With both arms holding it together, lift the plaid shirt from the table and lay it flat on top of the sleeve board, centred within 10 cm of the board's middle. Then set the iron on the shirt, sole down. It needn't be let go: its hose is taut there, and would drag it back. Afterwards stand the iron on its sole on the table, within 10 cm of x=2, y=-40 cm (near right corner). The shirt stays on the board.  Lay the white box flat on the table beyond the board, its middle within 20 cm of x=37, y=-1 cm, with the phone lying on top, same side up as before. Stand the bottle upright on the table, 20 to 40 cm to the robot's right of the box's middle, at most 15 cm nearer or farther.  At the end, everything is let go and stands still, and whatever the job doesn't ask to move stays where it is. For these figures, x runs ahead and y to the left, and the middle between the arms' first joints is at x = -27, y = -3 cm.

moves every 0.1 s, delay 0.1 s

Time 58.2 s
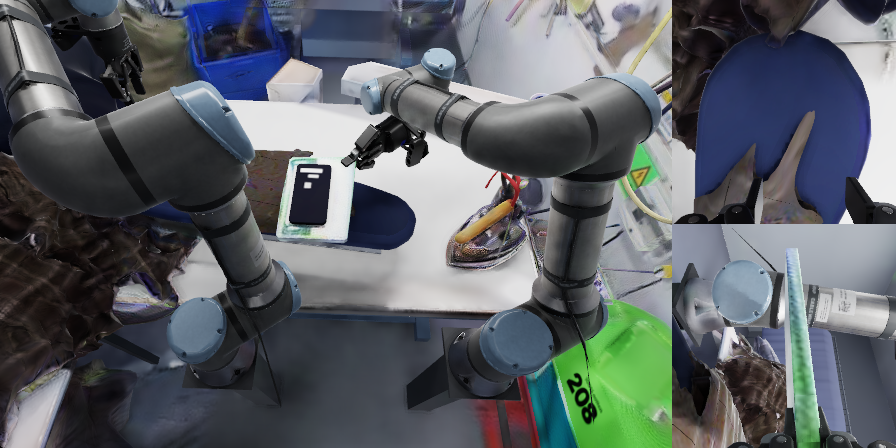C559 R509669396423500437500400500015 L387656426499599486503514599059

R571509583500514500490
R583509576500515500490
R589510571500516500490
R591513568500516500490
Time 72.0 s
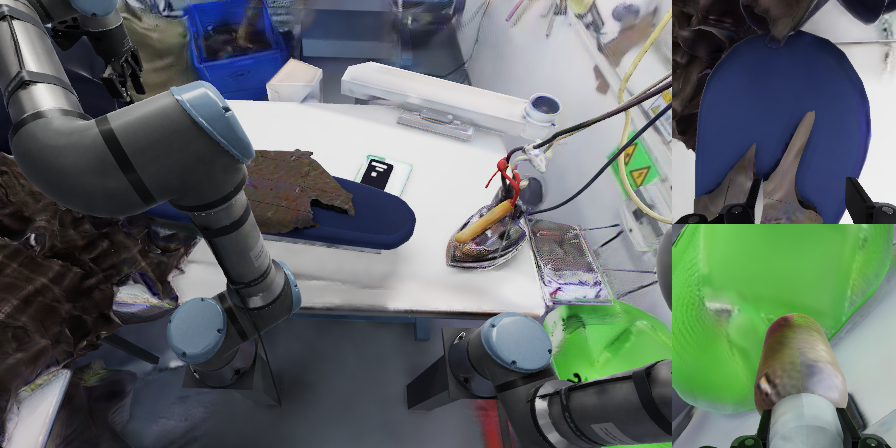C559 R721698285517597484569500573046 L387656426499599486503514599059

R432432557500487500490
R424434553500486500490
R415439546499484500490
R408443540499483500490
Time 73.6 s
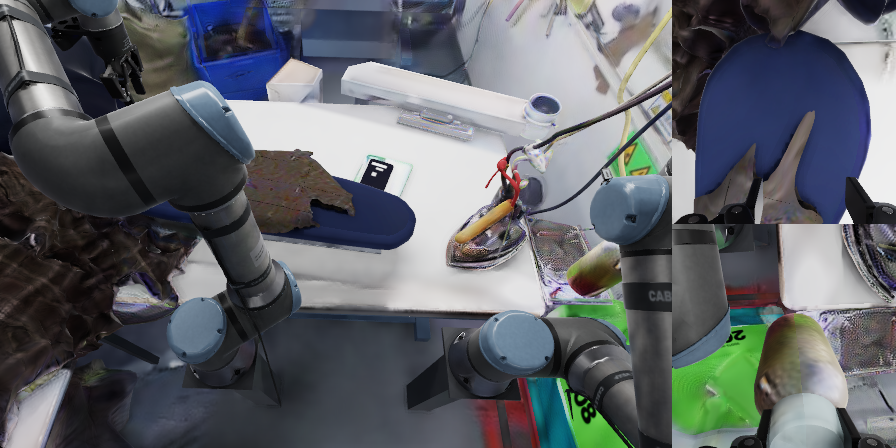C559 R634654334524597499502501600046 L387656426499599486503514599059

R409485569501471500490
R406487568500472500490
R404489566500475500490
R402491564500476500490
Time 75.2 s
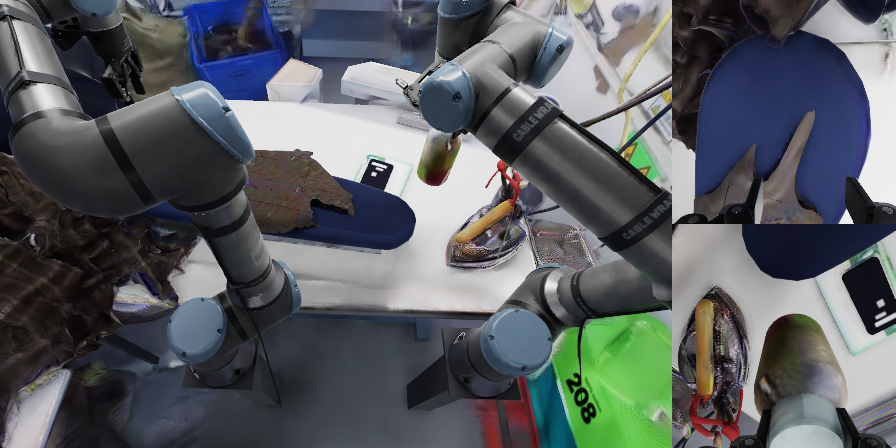C559 R566649404519597514438501578046 L387656426499599486503514599059

R579512585
R582519582
R578533571
R573545561
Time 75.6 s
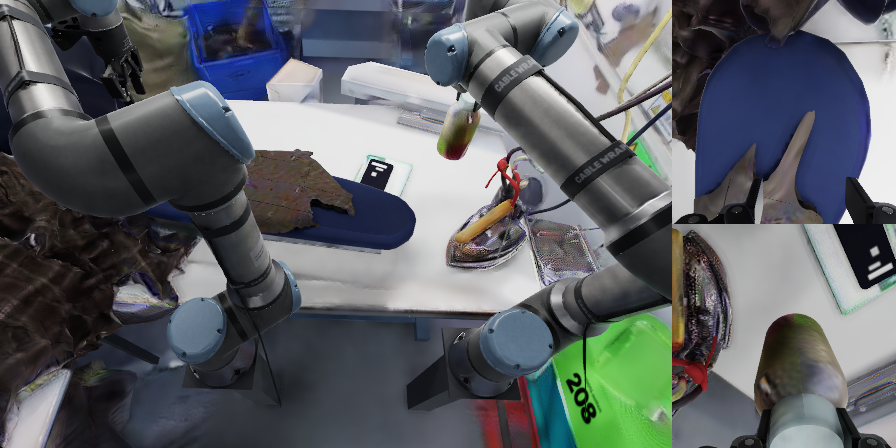C559 R584652425519597515437500578046 L387656426499599486503514599059

R564560547
R557571536
R548580525
R541583518
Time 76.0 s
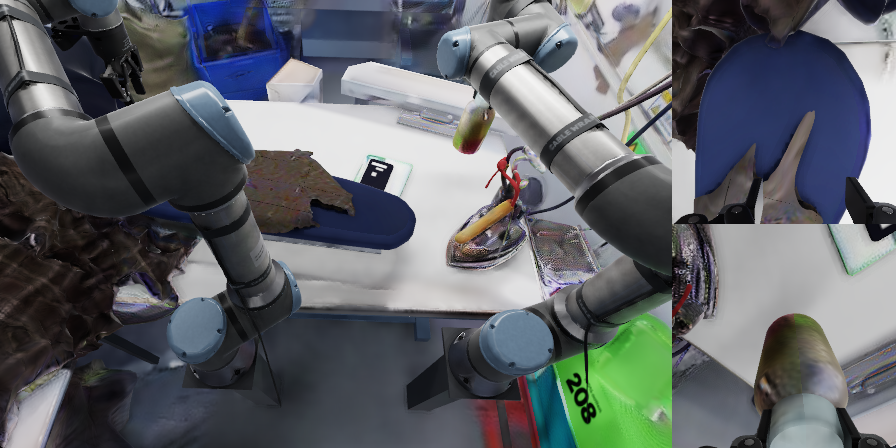C559 R599667437519597515437500578046 L387656426499599486503514599059

R530580511
R521577507
R513565503
R507555501
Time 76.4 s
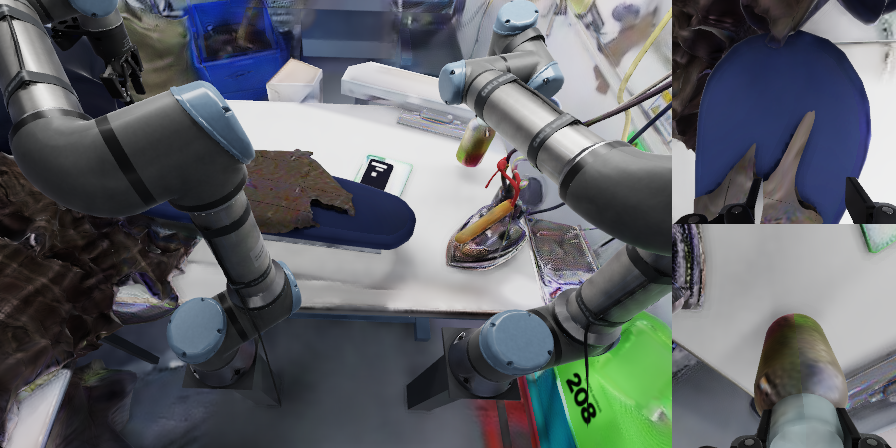C559 R605686440519597515437500578046 L387656426499599486503514599059

R504541500
R502531500
R501524500
R501520500
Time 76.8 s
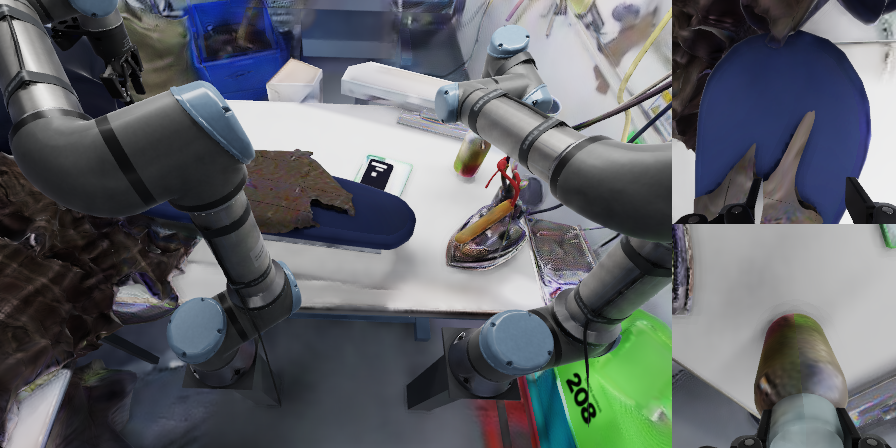C559 R606696440519597515437500578046 L387656426499599486503514599059

R500514500
R500509500
R500505500
R500502500
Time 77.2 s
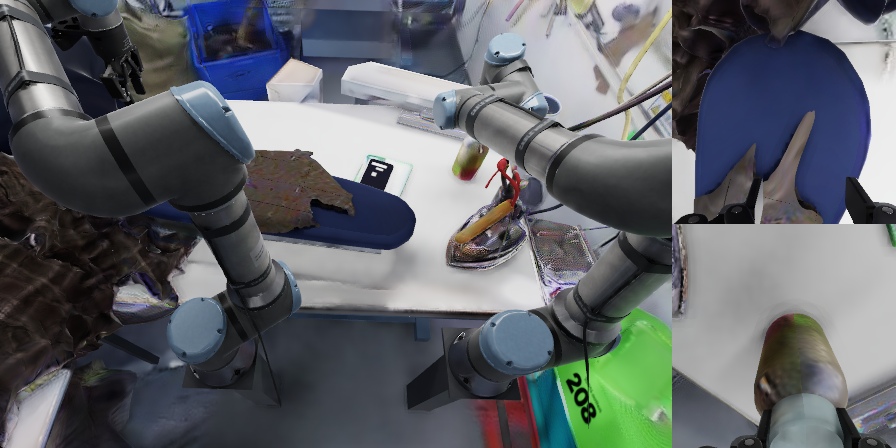C559 R606699440519597515437500578046 L387656426499599486503514599059

hold
R500502500
R500504500
R500504500
R500504500
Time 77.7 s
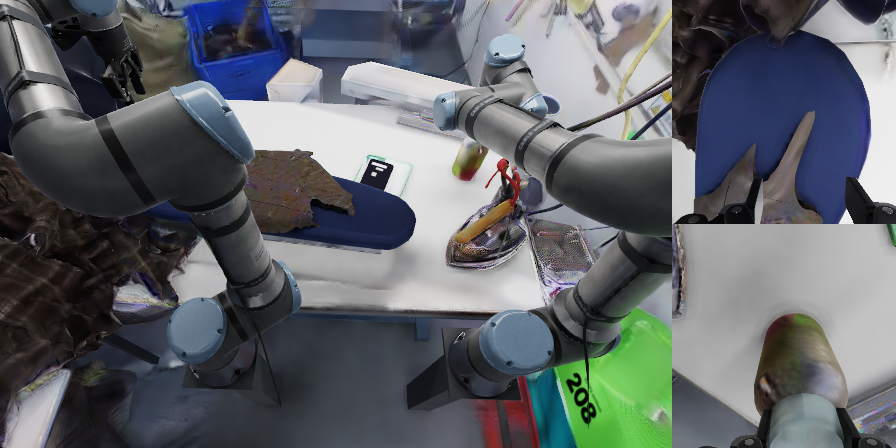C559 R606699441519597516437499578046 L387656426499599486503514599059

R500503499
R500503499
R500503498
R500503498
R500503498
R500503498
R500503498499500500533
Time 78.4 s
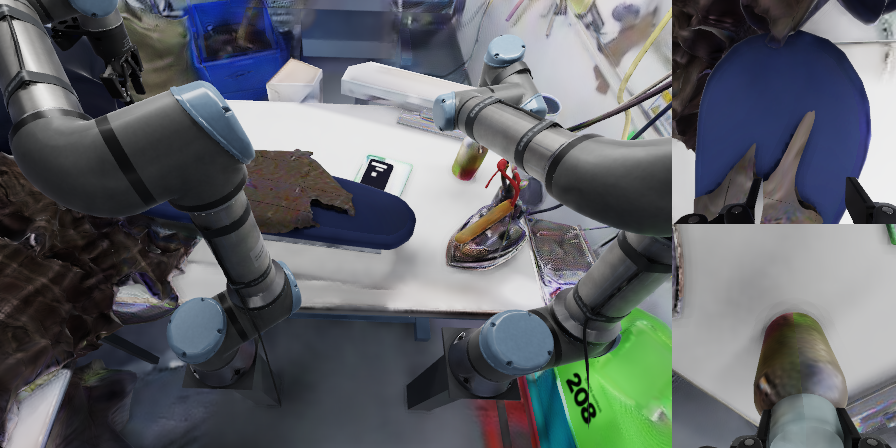C559 R606699441519597516437499578046 L387656426499599486503514599059

R500503498499500500533
R500503498499500500533
R500503498499500500533
R500502499499500500529
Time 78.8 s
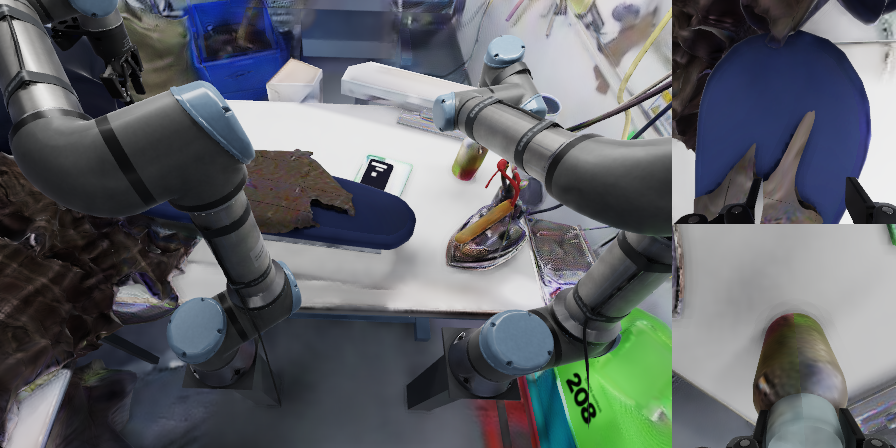C559 R606700441519597516437499578067 L387656426499599486503514599059

R500501499499500500513
hold
hold
hold
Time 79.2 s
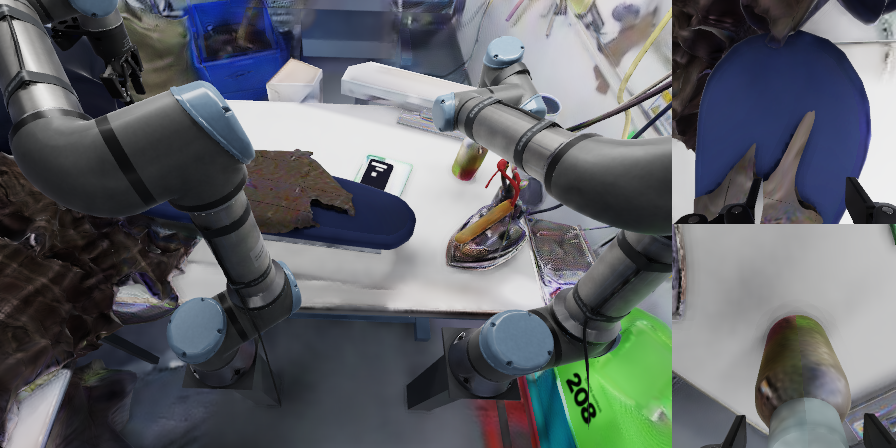C559 R606700440519597515437500578079 L387656426499599486503514599059

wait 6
R500488500
R500476500
R499461500
R498449500
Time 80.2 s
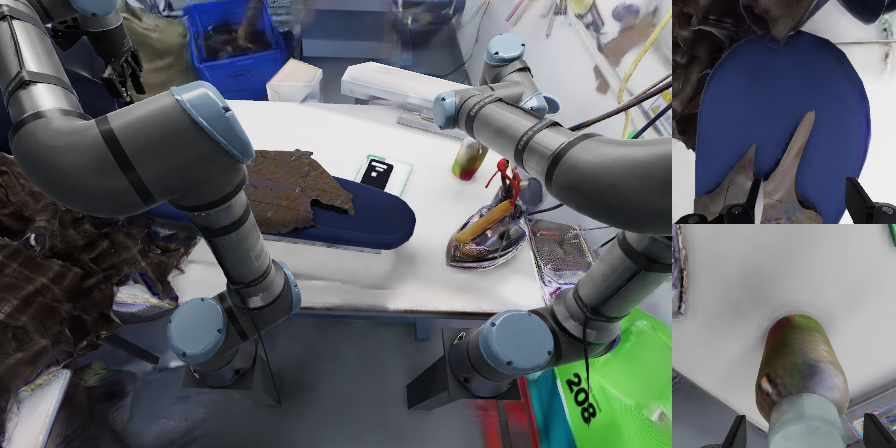C559 R606697440519597515437500578079 L387656426499599486503514599059

R492441501
R486436501
R481438501
R479442501
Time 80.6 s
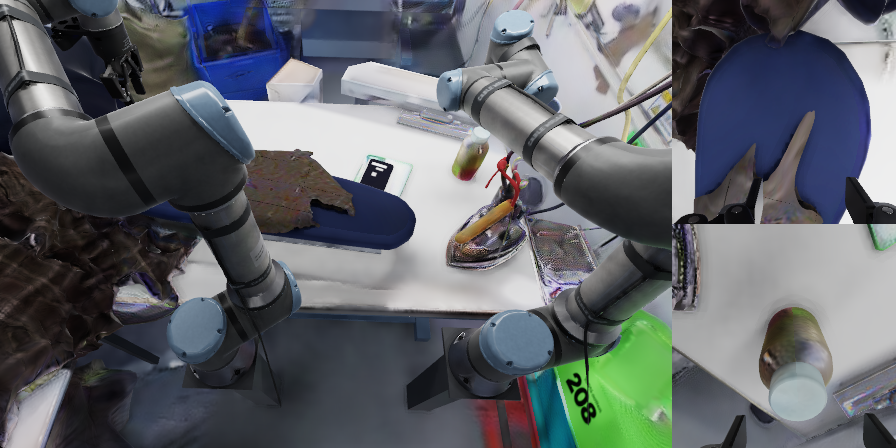C559 R604683441519597515437500578079 L387656426499599486503514599059

R484457500
R489472500
R493484500
R496491500
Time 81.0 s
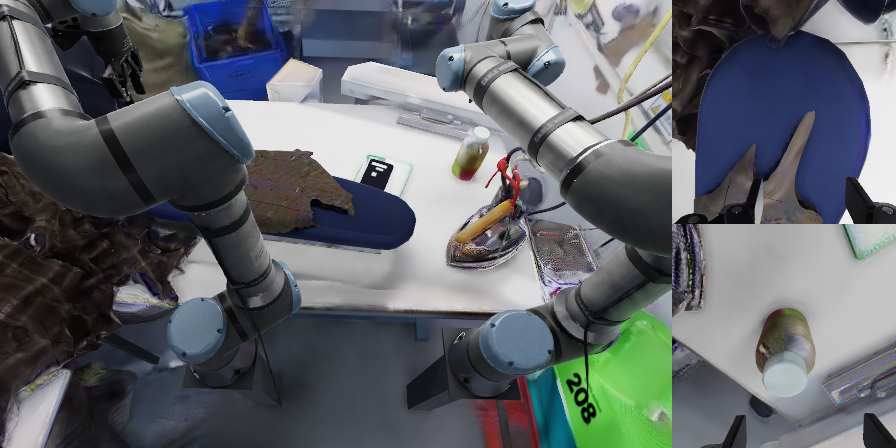C559 R600674441519597515437500578079 L387656426499599486503514599059

R498495500
R499497500
hold
hold
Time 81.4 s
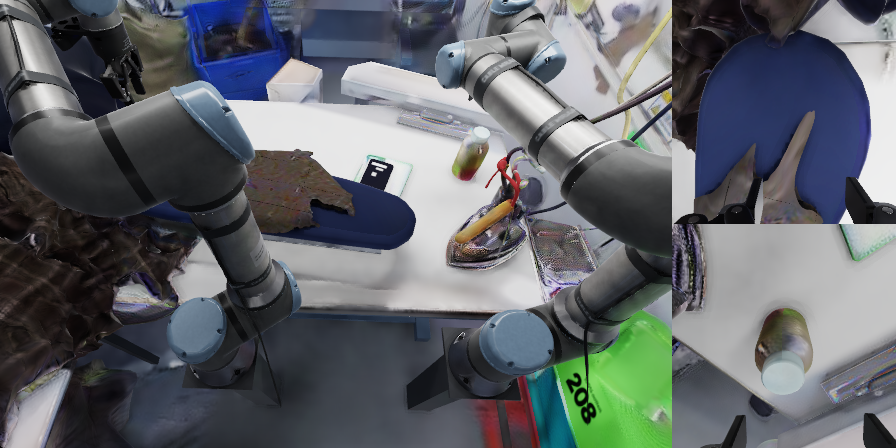C559 R600673441519597515437500578079 L387656426499599486503514599059

hold
hold
hold
hold
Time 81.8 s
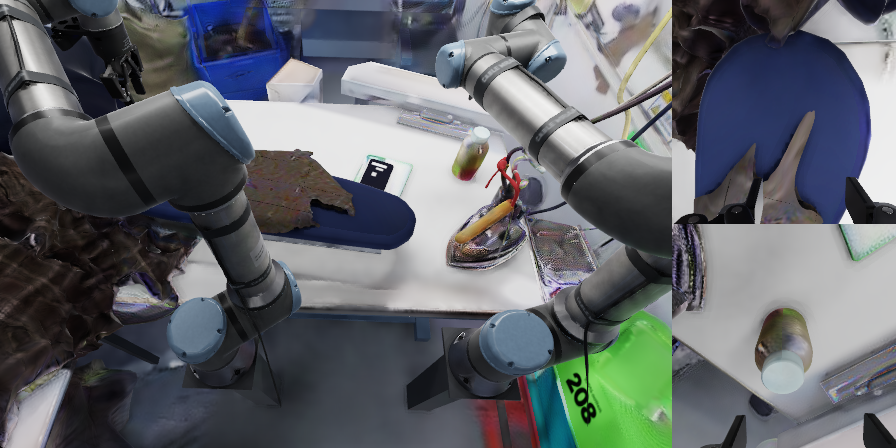C559 R600672441519597515437500578079 L387656426499599486503514599059

hold
hold
hold
hold
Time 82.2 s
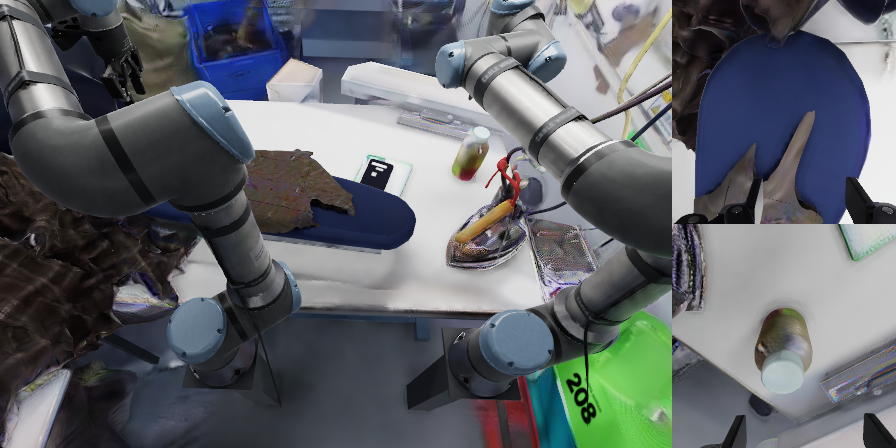C559 R600672441519597515437500578079 L387656426499599486503514599059

hold
hold
hold
hold
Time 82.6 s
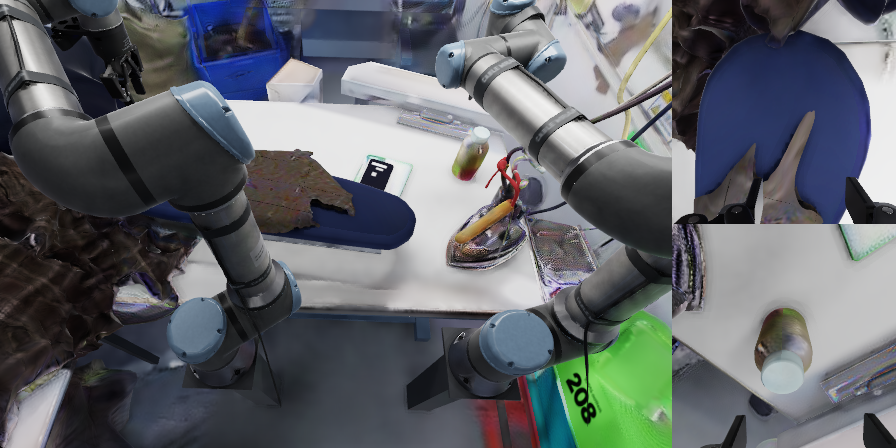C559 R600672441519597515437500578079 L387656426499599486503514599059

done
